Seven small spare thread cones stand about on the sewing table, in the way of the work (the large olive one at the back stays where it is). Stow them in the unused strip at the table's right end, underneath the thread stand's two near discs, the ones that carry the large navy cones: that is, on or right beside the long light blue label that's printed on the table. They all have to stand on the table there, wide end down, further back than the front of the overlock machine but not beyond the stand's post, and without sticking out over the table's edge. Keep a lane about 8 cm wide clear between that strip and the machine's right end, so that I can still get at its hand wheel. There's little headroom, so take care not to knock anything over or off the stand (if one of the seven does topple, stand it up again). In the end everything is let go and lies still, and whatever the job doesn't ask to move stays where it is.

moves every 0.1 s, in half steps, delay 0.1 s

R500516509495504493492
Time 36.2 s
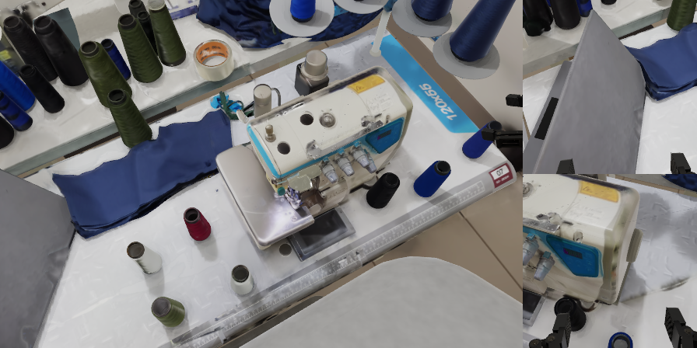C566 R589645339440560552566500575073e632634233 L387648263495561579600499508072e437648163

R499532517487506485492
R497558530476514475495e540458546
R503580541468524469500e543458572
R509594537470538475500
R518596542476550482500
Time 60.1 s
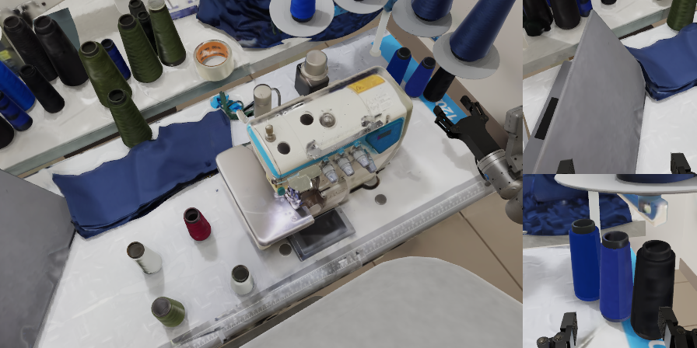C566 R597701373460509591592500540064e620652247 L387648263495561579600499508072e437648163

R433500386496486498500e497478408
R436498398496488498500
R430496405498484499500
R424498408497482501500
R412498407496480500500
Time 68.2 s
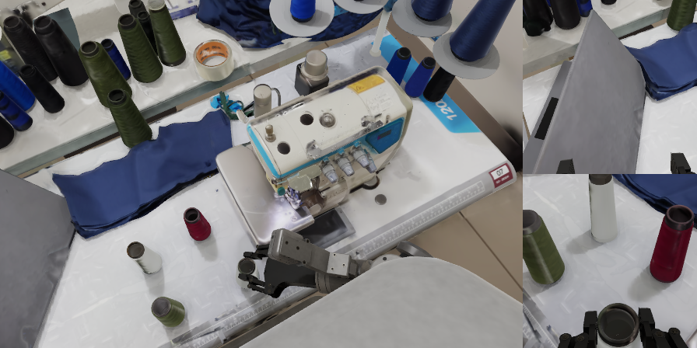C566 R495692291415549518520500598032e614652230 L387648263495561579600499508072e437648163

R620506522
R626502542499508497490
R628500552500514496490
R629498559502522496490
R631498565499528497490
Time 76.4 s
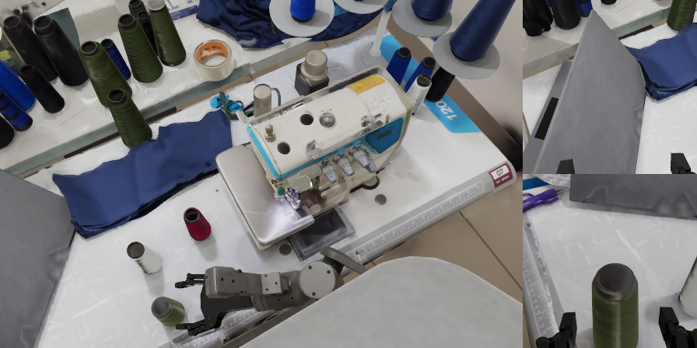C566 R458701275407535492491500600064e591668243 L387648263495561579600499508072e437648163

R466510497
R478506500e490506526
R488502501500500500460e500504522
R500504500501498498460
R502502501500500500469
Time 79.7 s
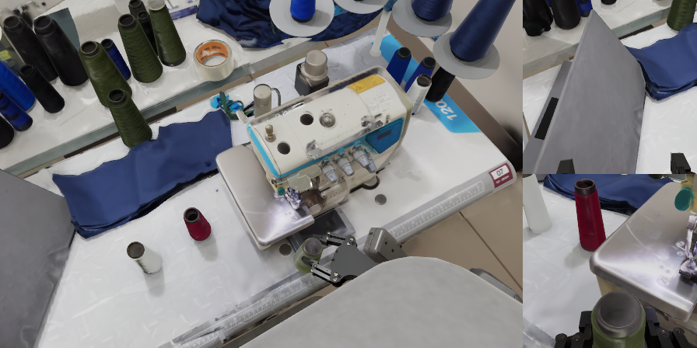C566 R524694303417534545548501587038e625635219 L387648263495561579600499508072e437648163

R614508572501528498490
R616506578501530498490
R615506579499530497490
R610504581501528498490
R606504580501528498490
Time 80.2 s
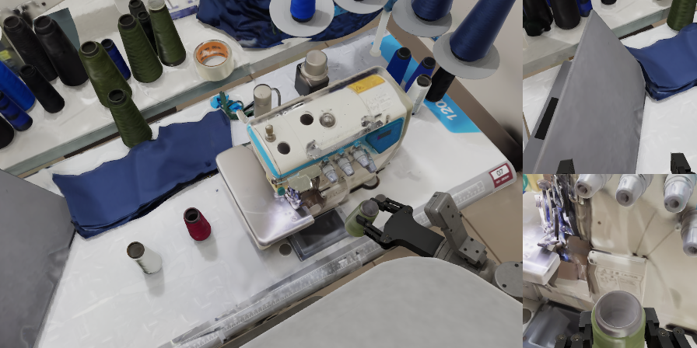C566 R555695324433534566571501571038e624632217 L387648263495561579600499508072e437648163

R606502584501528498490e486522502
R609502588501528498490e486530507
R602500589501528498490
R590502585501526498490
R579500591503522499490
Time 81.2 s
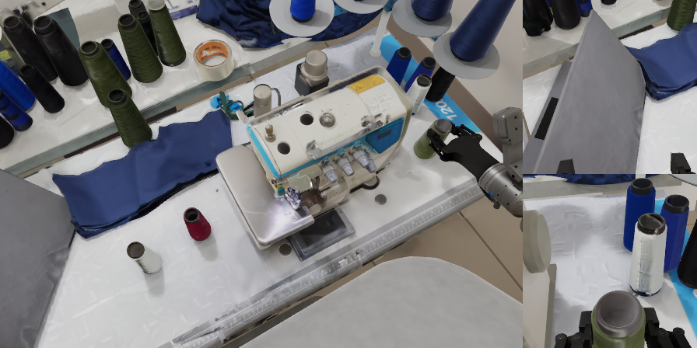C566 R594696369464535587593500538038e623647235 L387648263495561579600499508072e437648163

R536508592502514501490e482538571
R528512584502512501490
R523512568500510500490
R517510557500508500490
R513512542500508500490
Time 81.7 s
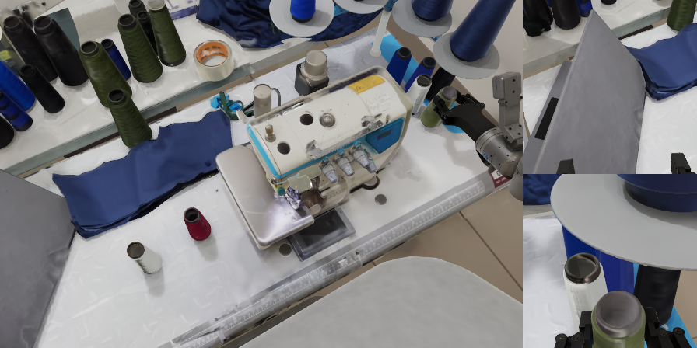C566 R600699388473534590596500529038e620654250 L387648263495561579600499508072e437648163

R511514532
R507514517
R505512509
R501508503500502500514
R502506501500502500513
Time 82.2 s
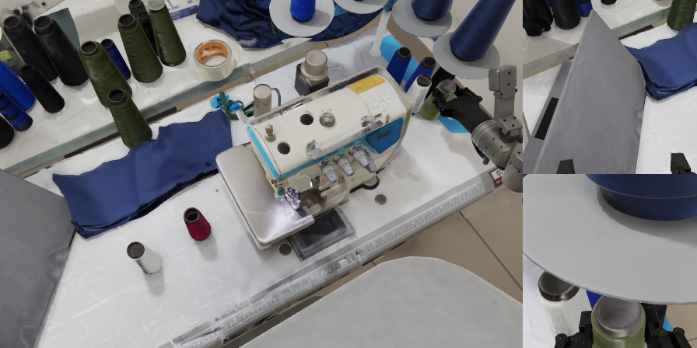C566 R601702392475534591596500526039e618656255 L387648263495561579600499508072e437648163

R503504499500500500510
R503502499
R504502500
R504502500
R504502500
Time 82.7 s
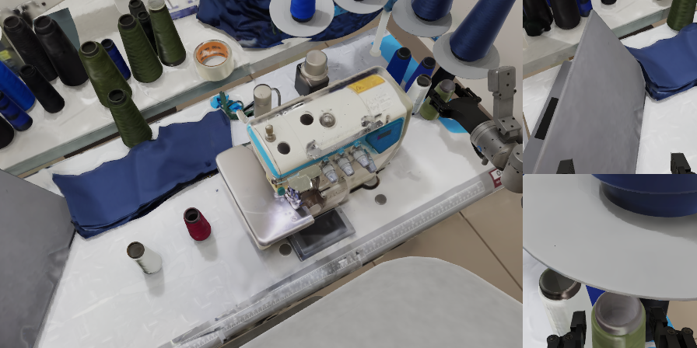C566 R601702392475534591596500526049e618656255 L387648263495561579600499508072e437648163

hold
hold
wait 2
R504500482
R509498462
R500498436498494499500
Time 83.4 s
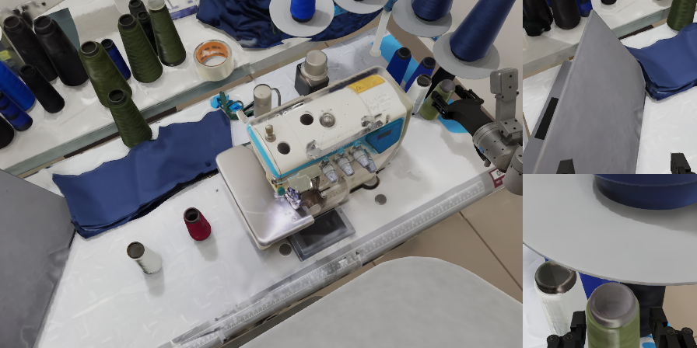C566 R603702389475534591597500526049e620654251 L387648263495561579600499508072e437648163

R491498421496488500500
R466496400490476497515
R445492383487468494515
R433490381487464494509
R430490387489464495500
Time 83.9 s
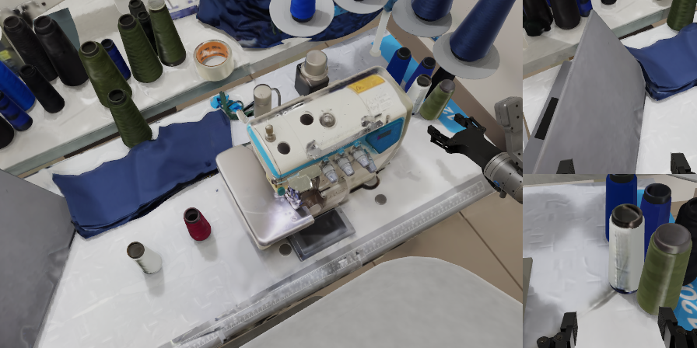C566 R592700364457541580588500547064e625645236 L387648263495561579600499508072e437648163

R424488390490464493500e513454449
R416486393492464494500e509458453
R407484398495466497500
R397484400496466498500
R390484405498466499500
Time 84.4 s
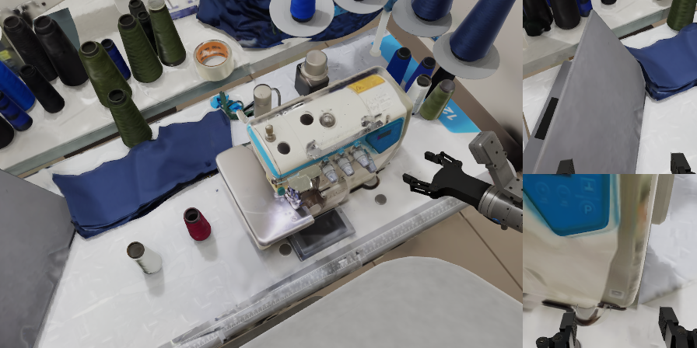C566 R570697337436548560569499573064e629634226 L387648263495561579600499508072e437648163

R390486410499466502500
R398488420499470502500
R406490428499474502500
R405490430501476503500
R404490427501476503500e495508497
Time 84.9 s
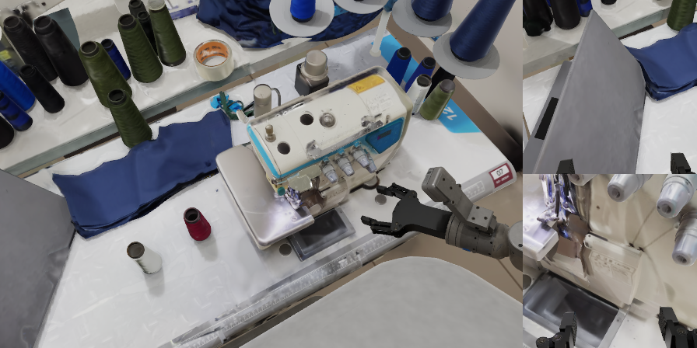C566 R545695318423548542548499588064e630631225 L387648263495561579600499508072e437648163

R397488428499480502500e491516500
R391486432500482504500
R389482440501486507500
R392484448500492504500
R392480457500500504500
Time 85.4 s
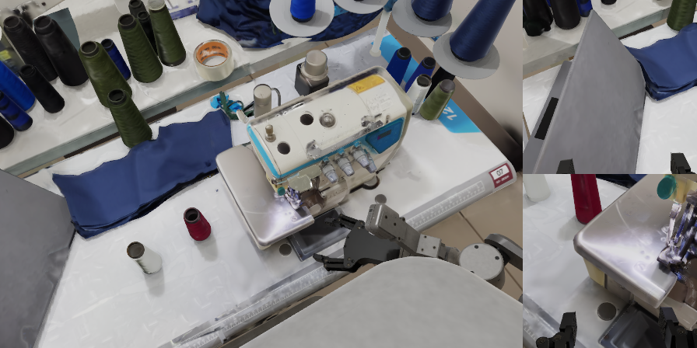C566 R520693301418547531535499594064e626637225 L387648263495561579600499508072e437648163

R390478465501504507500
R391478481501508507500
R392478495500510504500
R393482515498512504500
R395490530499512502500
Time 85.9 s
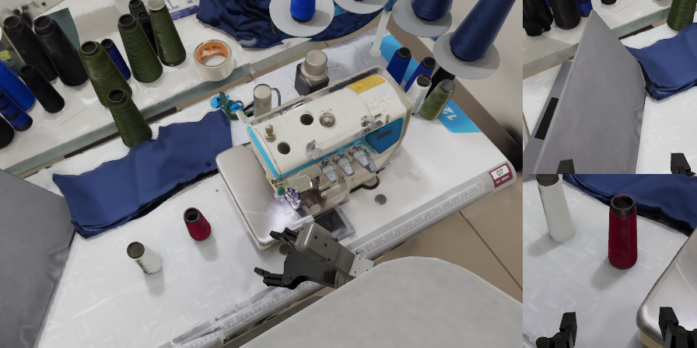C566 R494691298420546538542500591064e612651226 L387648263495561579600499508072e437648163

R408498545500508500500
R416502551498504499500
R444502544
R461500530500500500500
R482504514
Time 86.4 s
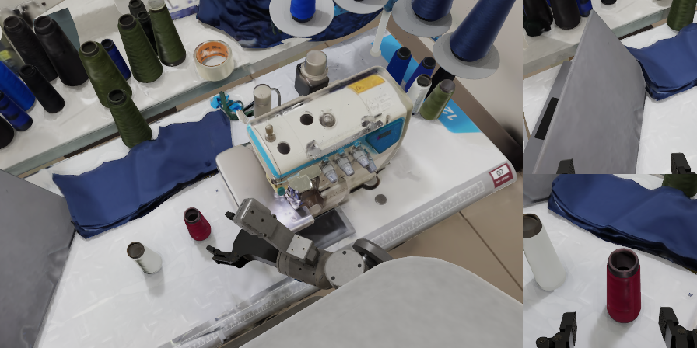C566 R477692308422548541546500589064e595664233 L387648263495561579600499508072e437648163

R493498505e498506514
Re502502510
hold
hold
hold
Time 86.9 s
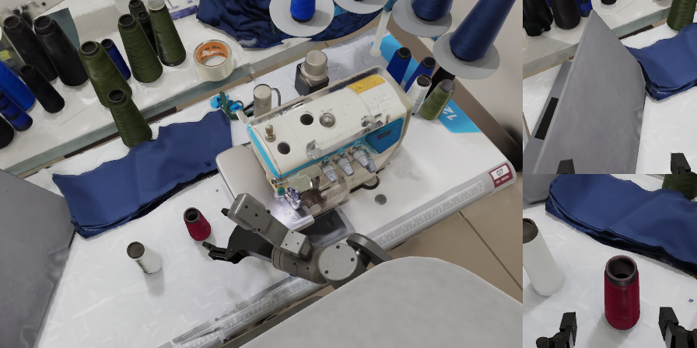C566 R476692309422548540546500589064e592666237 L387648263495561579600499508072e437648163

R489506510499500497500
R479512521
R466518530499498497500
R458526533e468518553
R457524530e471516552
R460524523
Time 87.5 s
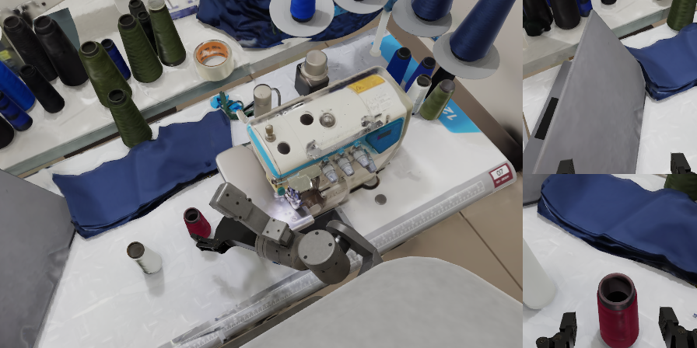C566 R468697316423550539546500589064e587669243 L387648263495561579600499508072e437648163

R469518514
R478510509
R490504506500500500460e498502519
R496500503500500500460e504502515
R500502500500500500470
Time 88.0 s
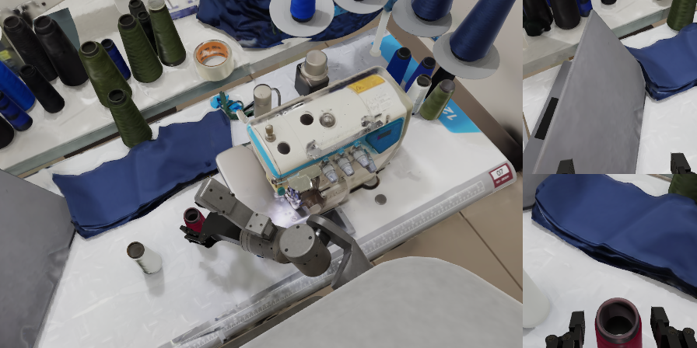C566 R464700318423550539545500589032e583670248 L387648263495561579600499508072e437648163

R500502500500500500488
R500502500500500500489
R500502500500500500489
R500490500
R500478500
R500480500
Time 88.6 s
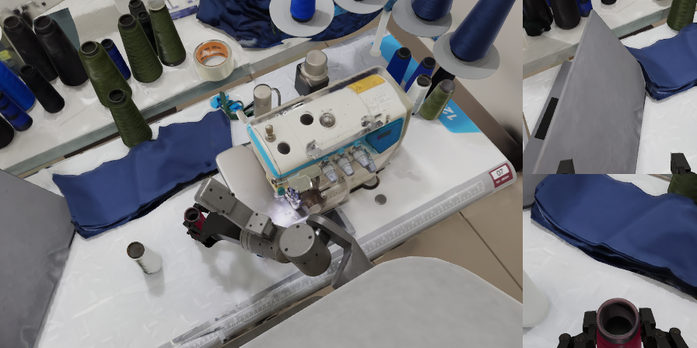C566 R464699318423551539546500589033e583670249 L387648263495561579600499508072e437648163

R497484501e504500511
R498492499e504500511
R499492502
R497492501
R499492502
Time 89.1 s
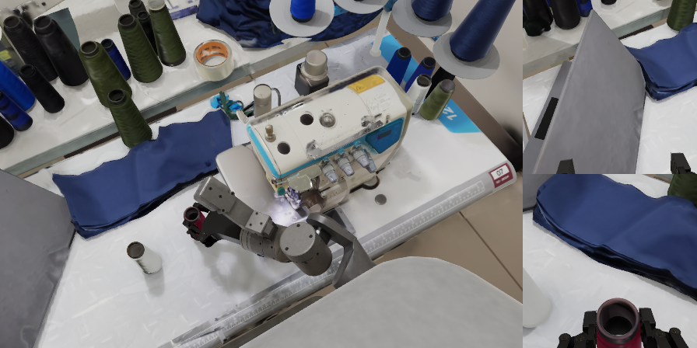C566 R464698318423550539545500589033e584670250 L387648263495561579600499508072e437648163

R499494502
hold
hold
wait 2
R512494484500498500490
R524490465
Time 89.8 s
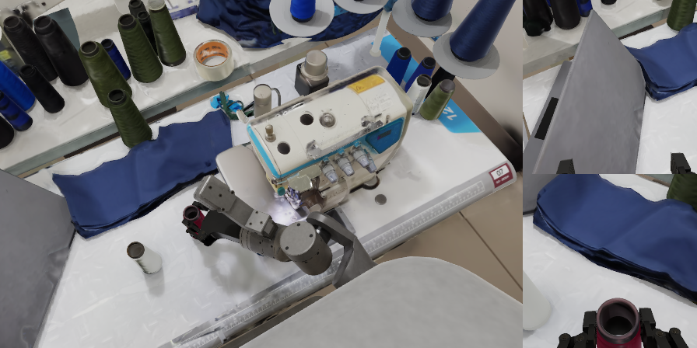C566 R465696316422550539545500589033e589668248 L387648263495561579600499508072e437648163

R547488434498492499490
R565486411498488499490e590470461
R581494404498486499490
R589498403500484500490
R602504427498484499490
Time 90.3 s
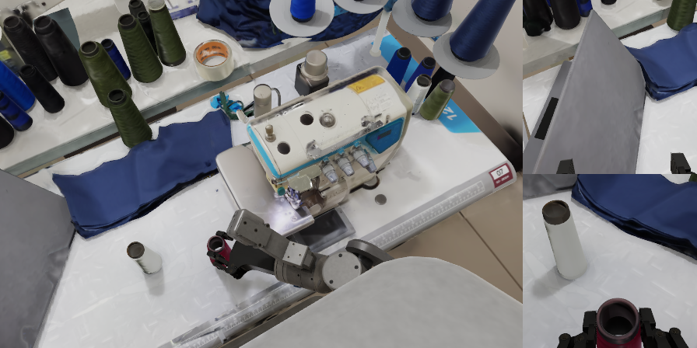C566 R481693297419549532536499593033e607660242 L387648263495561579600499508072e437648163

R610506446498486499490
R617508483502492496490
R622510501499494497490
R628506528499500497490
R637506543500506496490e555400473
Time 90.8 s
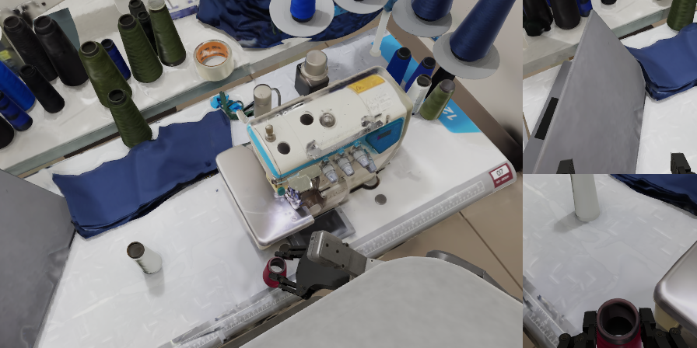C566 R510693294416549525529501596033e631638238 L387648263495561579600499508072e437648163

R635502556502512496490e536410462
R636502563500518496490
R633502570498522495490
R630500576500524496490
R627500583502528496490
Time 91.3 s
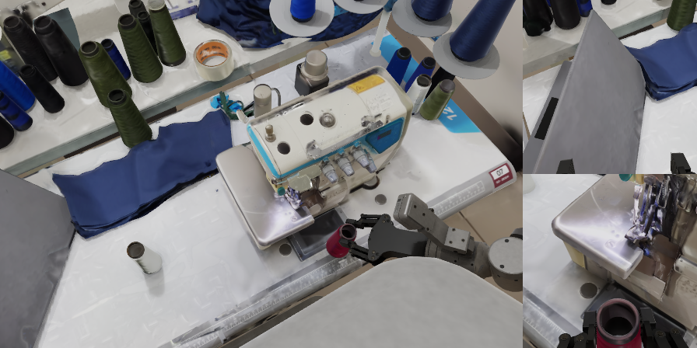C566 R542691310421549538544501590033e638621231 L387648263495561579600499508072e437648163

R625500586500532496490e480502457
R619500590501532498490e477520465
R617498598501536498490
R614502601501536498490
R609502601501536498490
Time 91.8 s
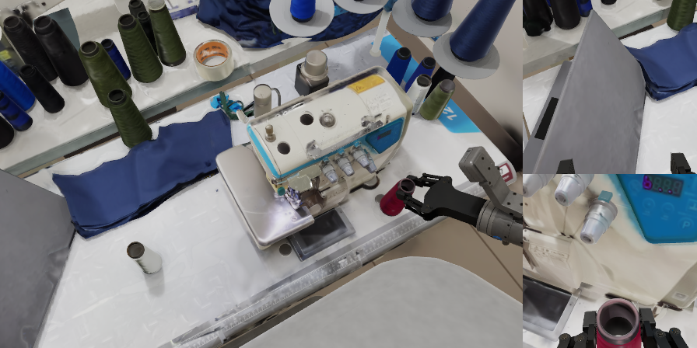C566 R571690334436550559568501573033e635623226 L387648263495561579600499508072e437648163

R608506603501536498490
R602504606503536499490e489550528
R599506607503536499490e487556536
R597504608502536501490
R588506604500534500490
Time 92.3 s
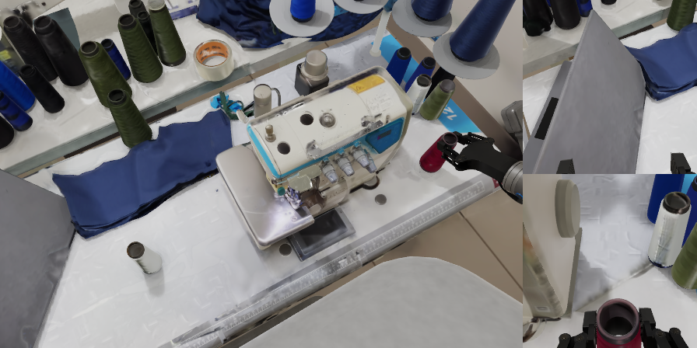C566 R596693360459550576588501548033e633633234 L387648263495561579600499508072e437648163

R580506598503532499490
R562510587503526499490
R552516580500524500490
R538516569500520500490
R527516559500516500490
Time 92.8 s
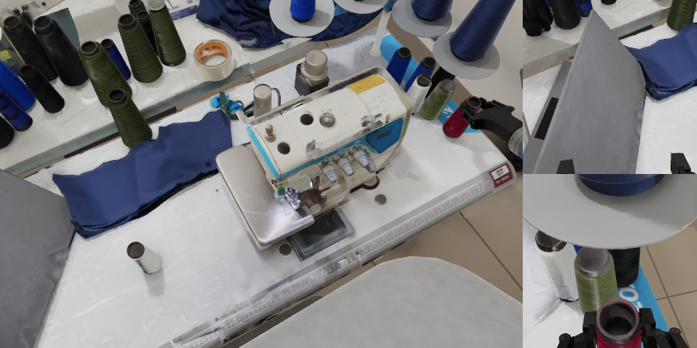C566 R612696381478550584597499526033e631642247 L387648263495561579600499508072e437648163

R517516544500512500490
R512516535502508501490e483522527
R508518520
R505516507
R503510499499502502514
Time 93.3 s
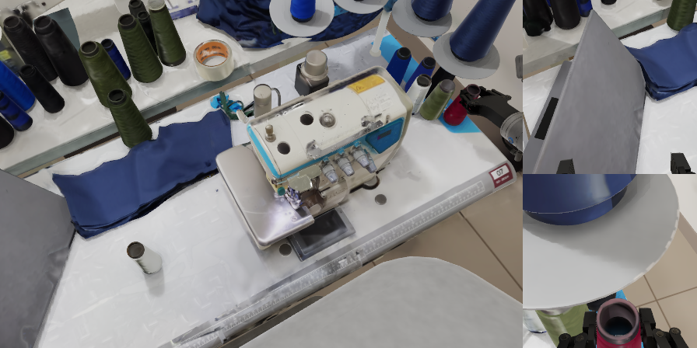C566 R614699389483549585598500520034e628646254 L387648263495561579600499508072e437648163

R503506499497502501513
R504506497498500499510
hold
hold
R503504499
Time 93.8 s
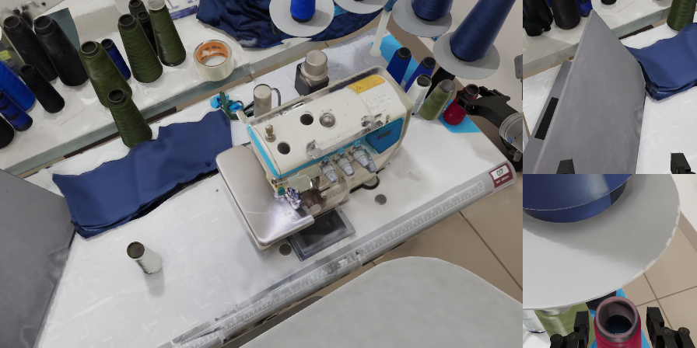C566 R614700389483550585598500520045e628647254 L387648263495561579600499508072e437648163

R503504499
hold
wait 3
R504500482
R507500463
R495500445499496502500
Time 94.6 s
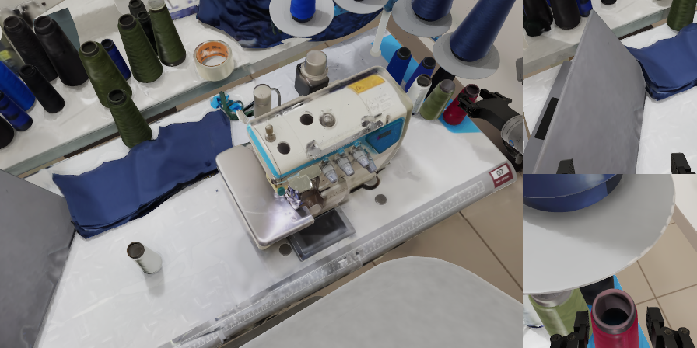C566 R615700385483550585598500520045e628645250 L387648263495561579600499508072e437648163

R486498436497490501500
R456498421498480499520
R430496411498472499520
R410498401496466500512
R403494402496466498500
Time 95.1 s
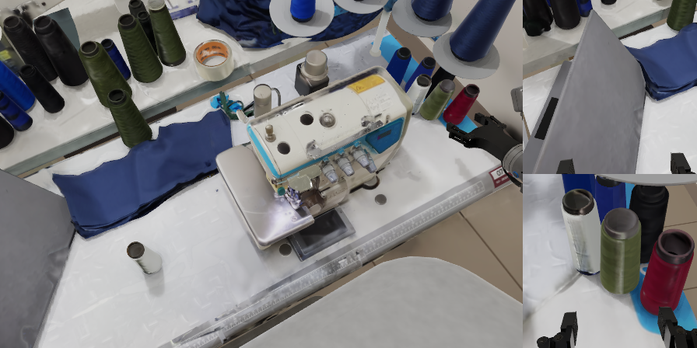C566 R602699365466552579592500539064e630639237 L387648263495561579600499508072e437648163

R400490403496468498500
R396488402496468498500
R397486400496468498500e496470452
R398484398496470500500e493472455
R401482402497472501500
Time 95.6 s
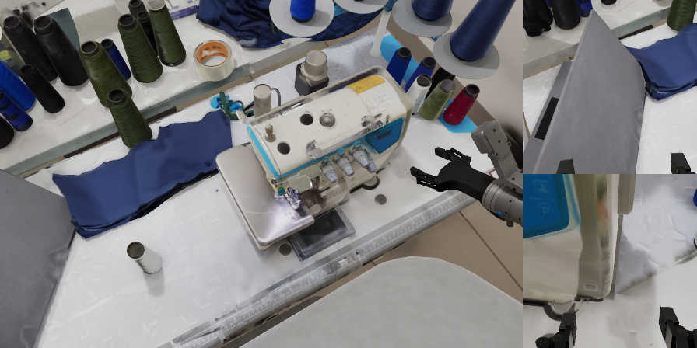C566 R576696340447555565577499564064e632630227 L387648263495561579600499508072e437648163

R397484400498468499500
R395486403499466502500
R391486408500464504500
R388488415502462505500
R384488418503460508500
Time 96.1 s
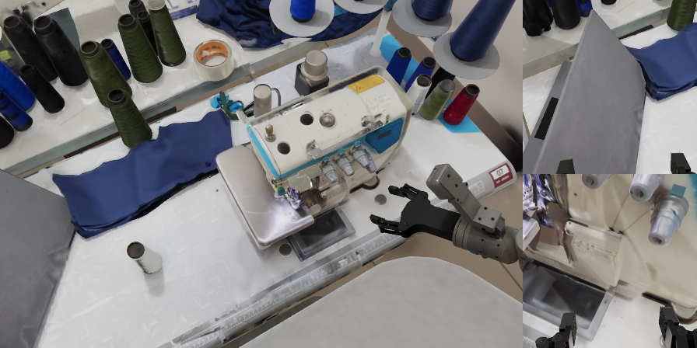C566 R549694317429554545553500585064e633625225 L387648263495561579600499508072e437648163

R381488425503460508500e504528533
R378486431503462508500e498542541
R377482441502470510500
R380484445503474508500
R383482453503480508500
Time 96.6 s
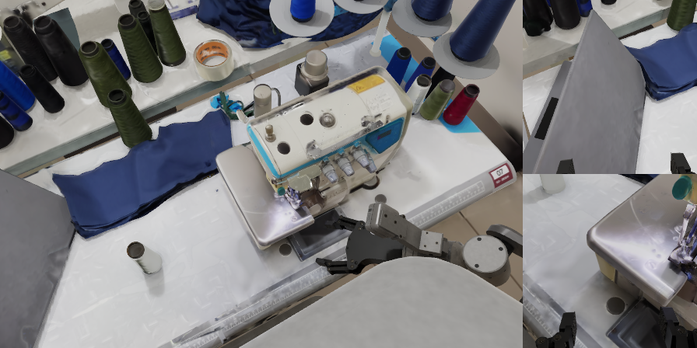C566 R520692299416549522525500597064e632634234 L387648263495561579600499508072e437648163

R382480459501486507500
R382482477502492505500
R382482488502494505500
R376492500
R370500509500500504500
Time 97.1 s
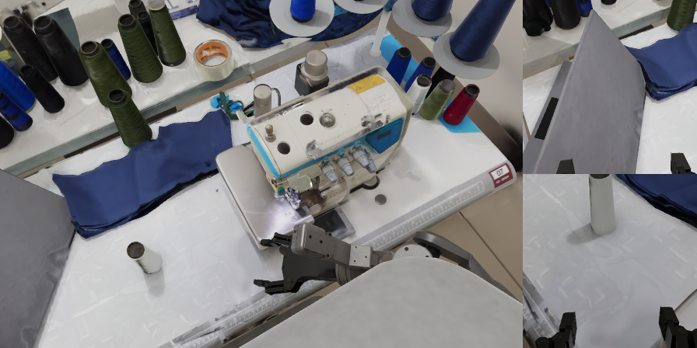C566 R487691293413547516518500598064e615655244 L387648263495561579600499508072e437648163

R363506517501502507500e380580524
R363514519501502507500e373566526
R380516518
R401516517
R433512515501500503500
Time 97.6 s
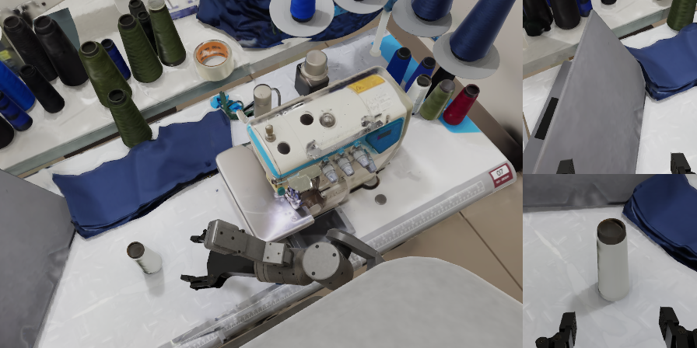C566 R460695297412544517519500598064e593668249 L387648263495561579600499508072e437648163

R455508510
R480502506
R492496503
R497498501
R497498501
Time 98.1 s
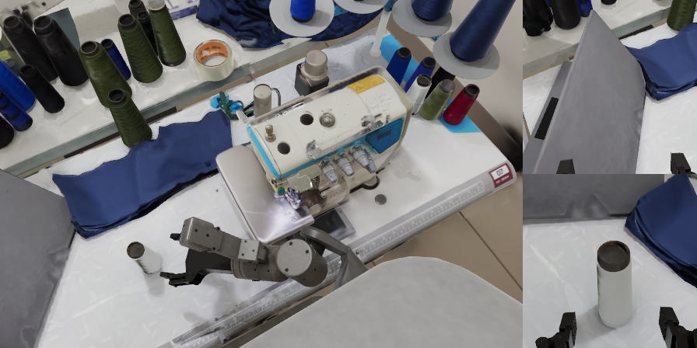C566 R455696298411543517519500598064e585670252 L387648263495561579600499508072e437648163

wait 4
R485504504
R471508506
R454514509501500503500
R444518511
R447522510e459504534
R452518508e466500539
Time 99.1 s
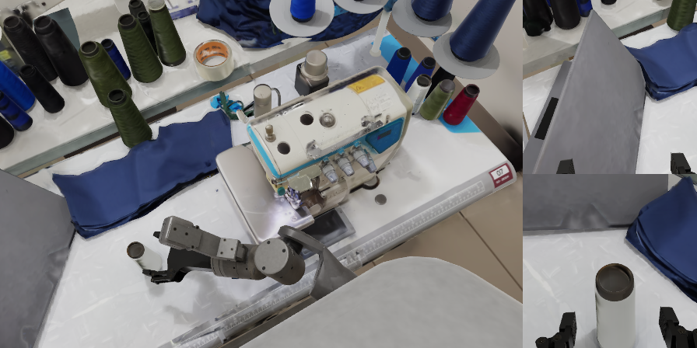C566 R442701300411542517519500598064e577671255 L387648263495561579600499508072e437648163

R468516507
R477510502
R488504501500500500460
R496500500500500500460e501500512
R500500500500500500469e506500512
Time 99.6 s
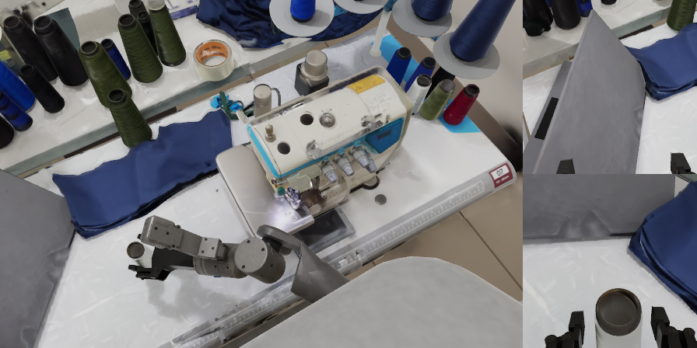C566 R438702300411542517519500598032e572671259 L387648263495561579600499508072e437648163

R502504501500500500488
R502504501500500500489
R504504502500500500489
R502504501500500500489
R502490501
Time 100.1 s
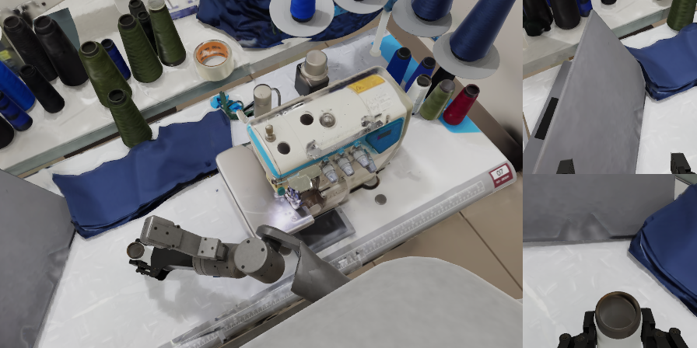C566 R438702301411542517519500598032e573671261 L387648263495561579600499508072e437648163

R502478501
R500480500
R498486499e504500511
R498492499e504500511
R497492501
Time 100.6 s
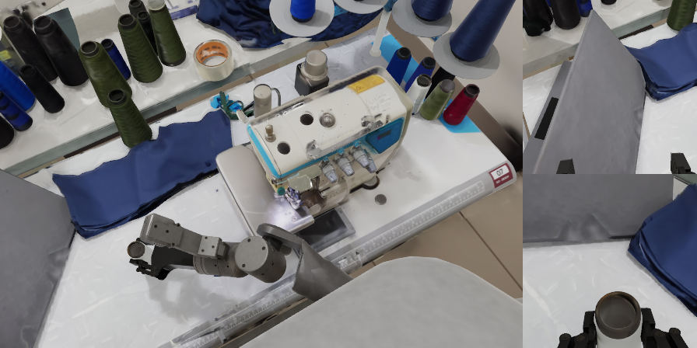C566 R439701301411543517519500598032e573671261 L387648263495561579600499508072e437648163

R496490500
R498492499
R498492499
R498496499
hold
